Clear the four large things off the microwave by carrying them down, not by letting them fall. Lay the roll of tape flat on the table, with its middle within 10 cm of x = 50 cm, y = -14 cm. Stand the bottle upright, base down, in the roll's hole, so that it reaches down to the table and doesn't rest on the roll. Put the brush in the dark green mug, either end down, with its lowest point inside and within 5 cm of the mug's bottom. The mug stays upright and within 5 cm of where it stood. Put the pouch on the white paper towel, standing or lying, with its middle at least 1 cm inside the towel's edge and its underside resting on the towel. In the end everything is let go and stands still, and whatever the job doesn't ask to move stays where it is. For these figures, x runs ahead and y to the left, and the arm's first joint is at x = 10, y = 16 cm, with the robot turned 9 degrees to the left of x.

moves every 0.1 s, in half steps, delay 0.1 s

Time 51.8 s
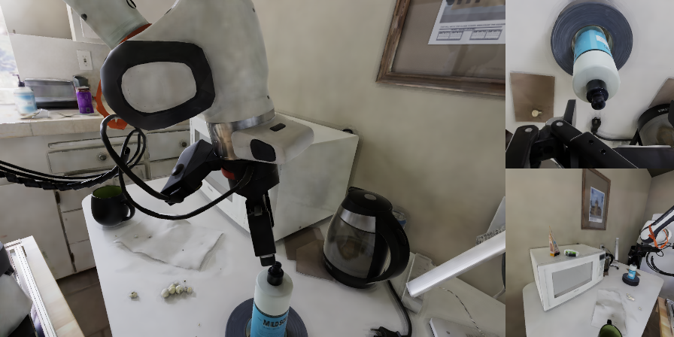C523 R508565334522597507501493600089e392447313

R472406614523542534500
R477414618523542536500
R480428612521540535500
R484440604518536533500
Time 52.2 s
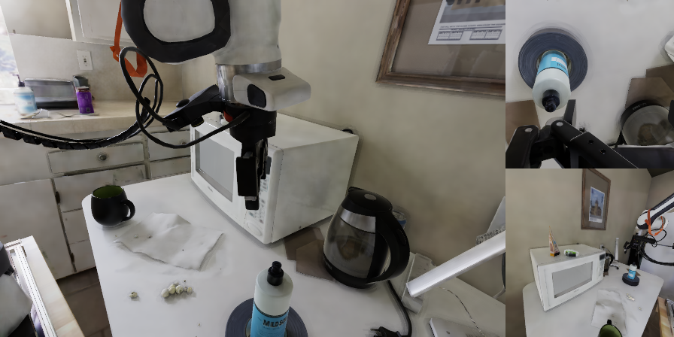C523 R504553349511598515518483597089e387447312

R487454591514532529500
R487464589514532529500
R487470593514532529500
R489474591514530529500
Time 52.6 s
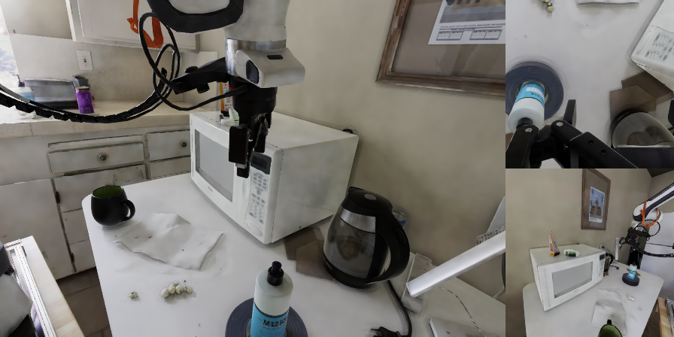C523 R500545364502597525537476590089e389447313

R489476595514528529500
R489478599514530529500
R489480597512528529500
R488482601512528529500
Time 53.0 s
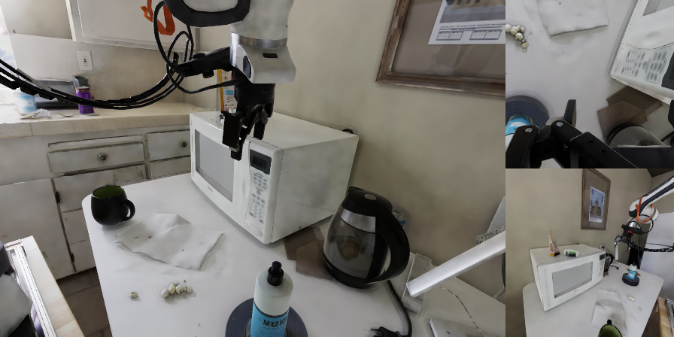C523 R498542375496595532549474583089e391447315

R488482603512530531500
R488484601512528529500
R488486601514528529500
R486488603514528529500
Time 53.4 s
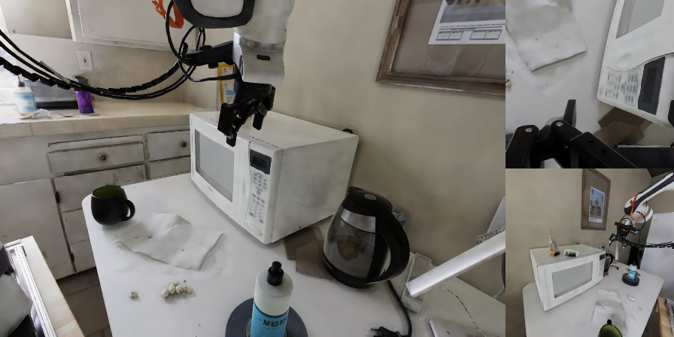C523 R496540389491591541562473574089e394447318

R488488601514528529500
R488490605514528529500
R488492607514530529500
R490494607514530529500
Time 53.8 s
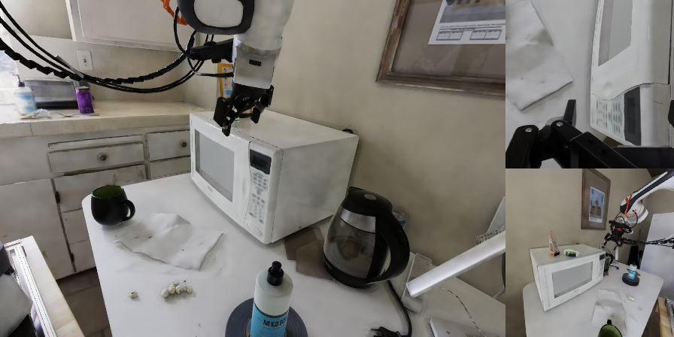C523 R493538402486586550574475563089e396447321

R492494609514530527500
R494496611514530527500
R496498611514530525500
R496498613514530525500
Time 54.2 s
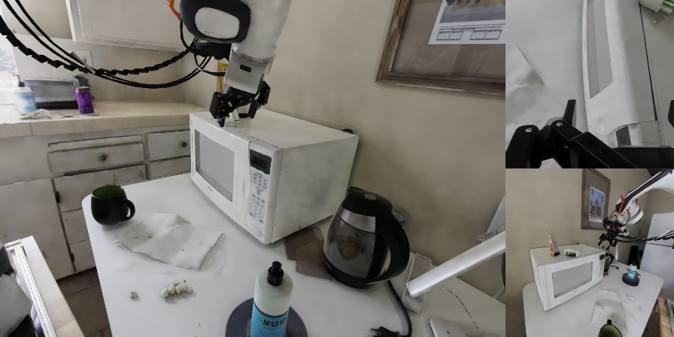C523 R489536418483579559585481550089e399447325

R496498613514532525500
R496498611514530525500
R496498611514530525500
R498500606514530525500
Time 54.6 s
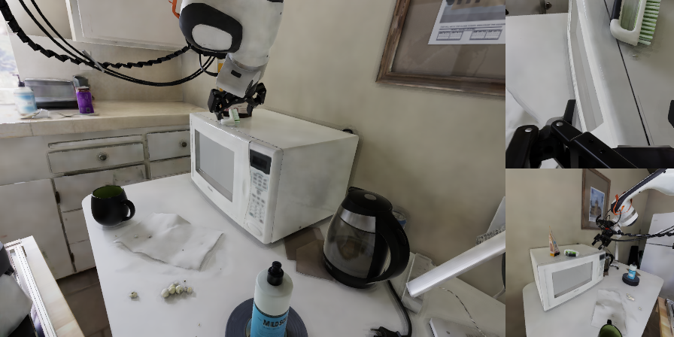C523 R487535430483573567591486538089e401447328

R499500598512528523500
R502502584510524521500
R503502572507520518500
R505502562507518516500
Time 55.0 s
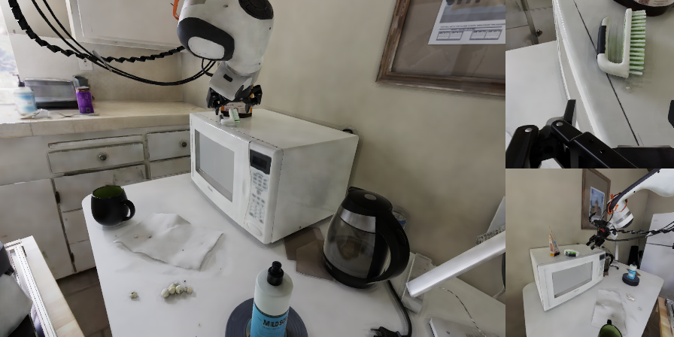C523 R485534442485567573596492528089e402448331

R506502556505516514500
R506502550505514512500
R507502546505512512500
R507502544505512510500
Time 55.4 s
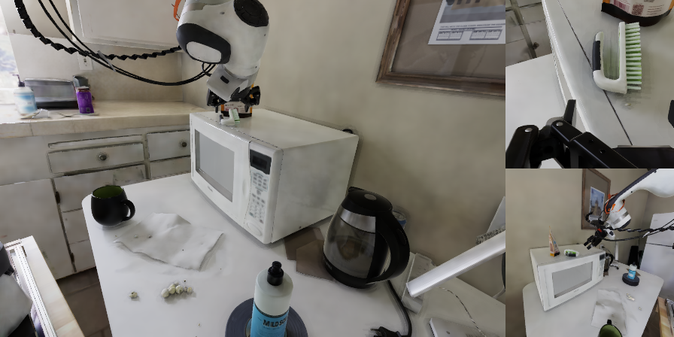C523 R484534447486564576597495522089e403448333

R507502542503510510500
R505504542503510510500
R505504538503510510500
R506504532503508508500
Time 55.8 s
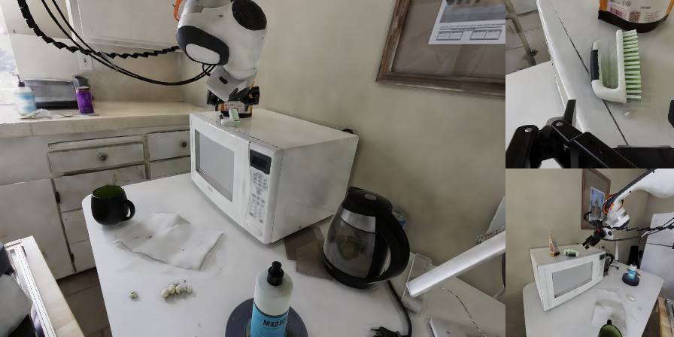C523 R484534450486562577598497520089e404448334

R508504527500508506500
R510504523500506506500
R508504523500506506500
R508504523500506506500
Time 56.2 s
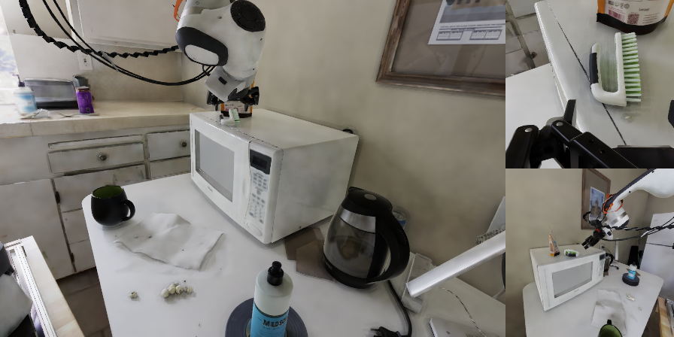C523 R484534451487562578598498518089e404449335

R507506519500504506500
R505506514
R504504506
R504500500
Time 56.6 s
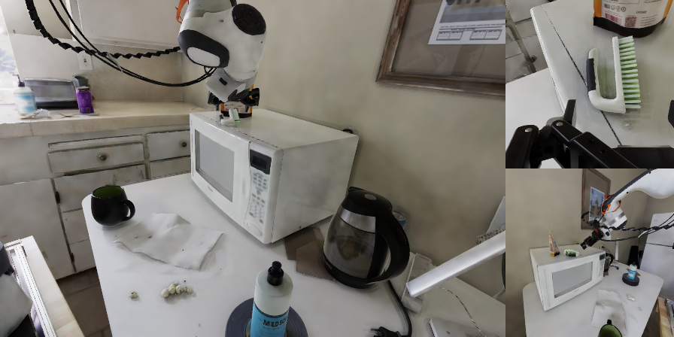C523 R484535453487561578599500517089e405449337

R502496498
R500494496
R498496496
R496498496
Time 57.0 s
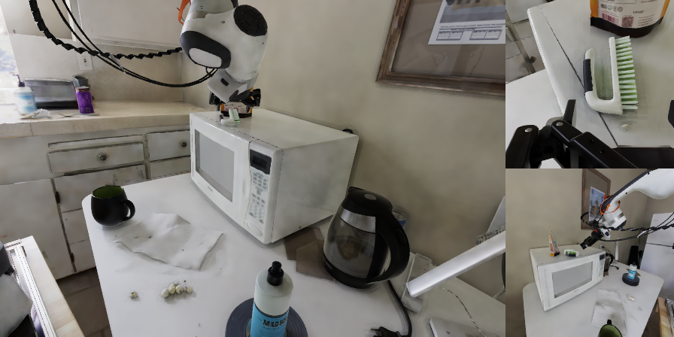C523 R485535454487561578599500516089e406449337

R496498496
R496498496
R496498496
R496498496
R494498496
R491514509
R488528521504500500500
R490528521
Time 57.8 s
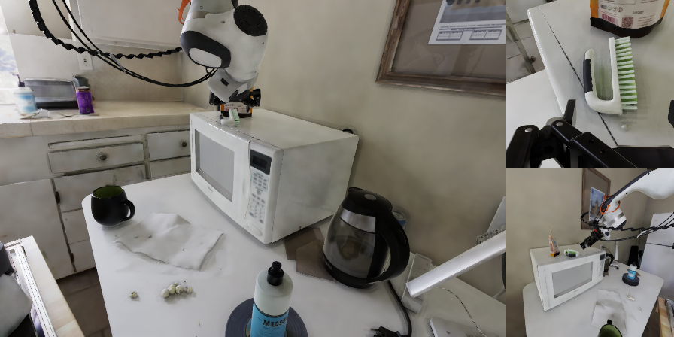C523 R485535454487561578599501516089e406449338

R494540525
R502544524502500496500
R504546526
R506538522
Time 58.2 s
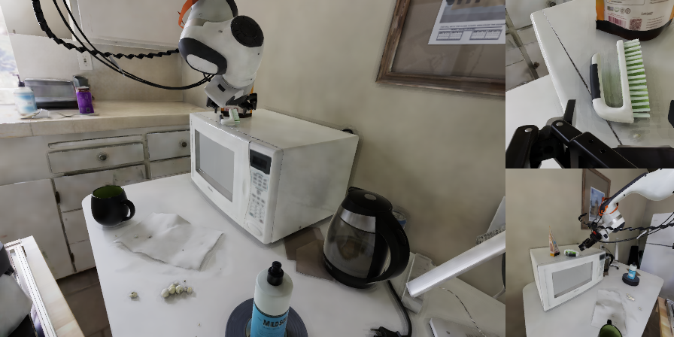C523 R482538457485559579599503516089e407450339

R507534519502500494500
R507528519502500494500
R510526521502500494500
R510526521502500494500
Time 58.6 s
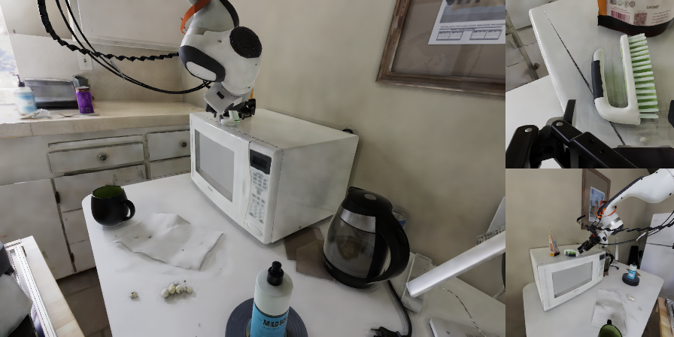C523 R482541459485558580599503516089e408451341

R510526523502500494500
R510528525502500494500
R512524521502500494500
R511520517499500492500
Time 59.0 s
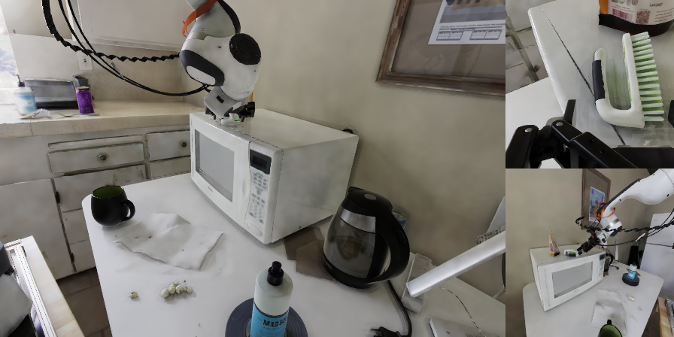C523 R481543460485557581599503517089e409451343

R513514513499500492500
R513512513499500492500
R511510511500500494500
R511510511500500494500
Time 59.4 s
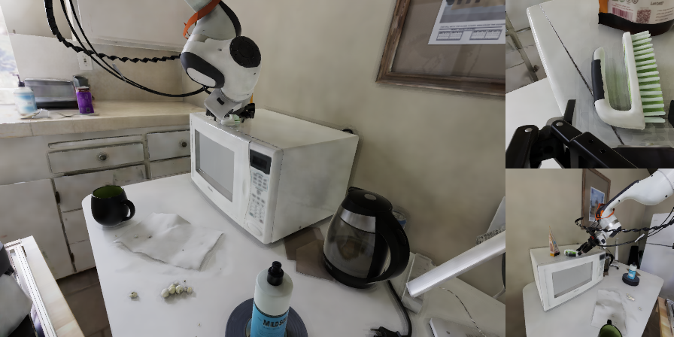C523 R481544461485557581599503517089e410452344

R509512509
R507510508
R506506504
R504500500
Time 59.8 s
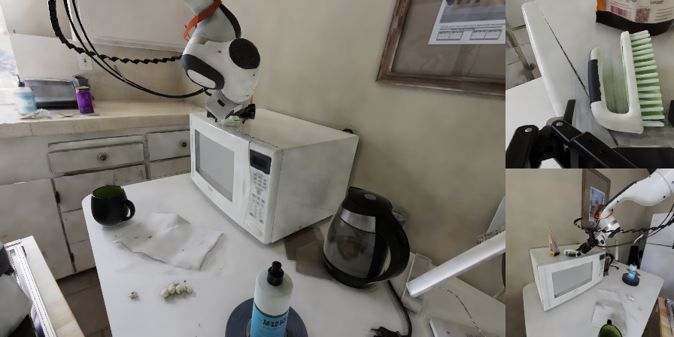C523 R482546462486557581599501517089e410452345

R504496498
R502496496
R498496496
R496498498
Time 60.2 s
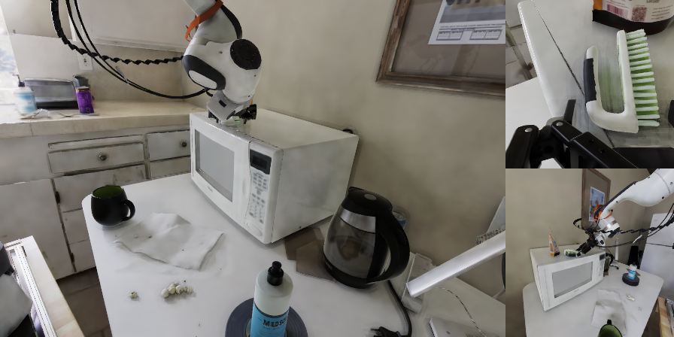C523 R483546463487557581599500516089e411452345

R494498498
R494498498
R496498498
R496498496
R498498496
R498498496500500500460
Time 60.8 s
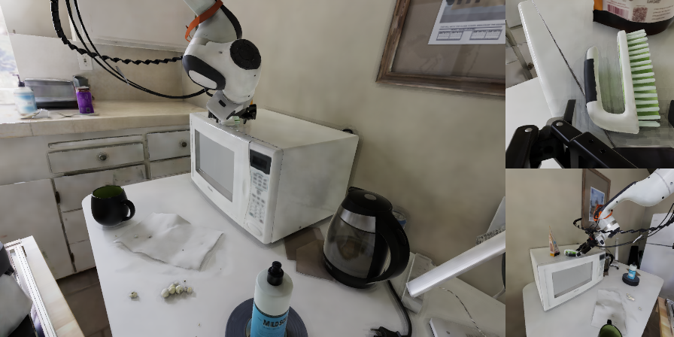C523 R483546463486557581599500517089e411452345

R498498496500500500460
R498498496500500500460
R498498496500500500460
R498498496500500500460
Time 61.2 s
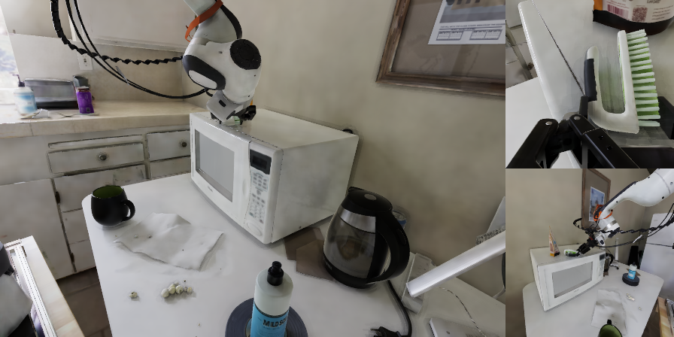C523 R483546463486557581599500517067e411452345

R496498496500500500460
R496498496500500500460
R498498498
hold
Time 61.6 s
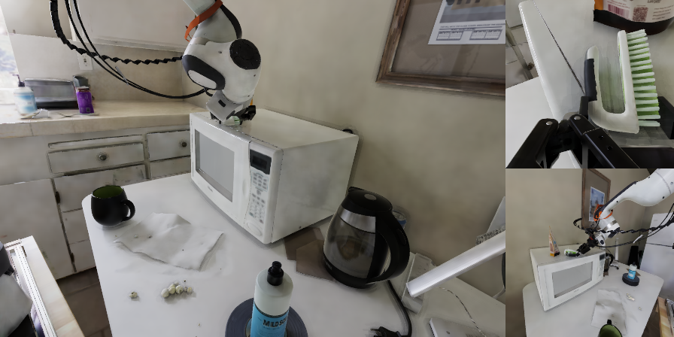C523 R483546462486557581599500517066e411452345

hold
hold
R496472498
R492442497
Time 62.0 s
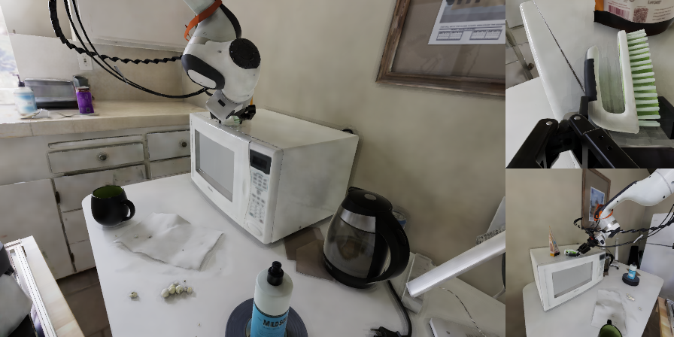C523 R483545462486557581599500517066e410452344

R469422486493494492490
R444412476485488485490
R421434466476482478490
R407460459472478472490
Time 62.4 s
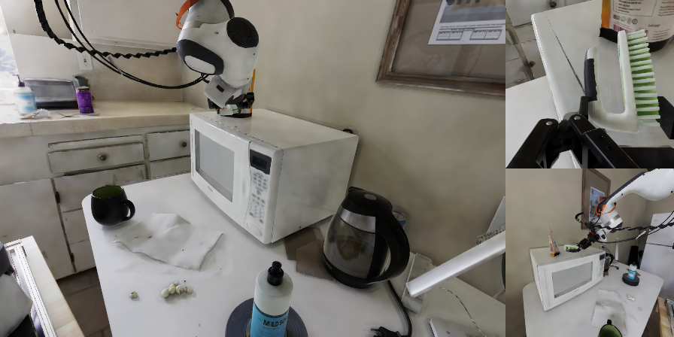C523 R479536461486560579598495521066e406450340

R406484453470478468490
R410500453467478466490
R414508452467478464490
R418508454469478464490
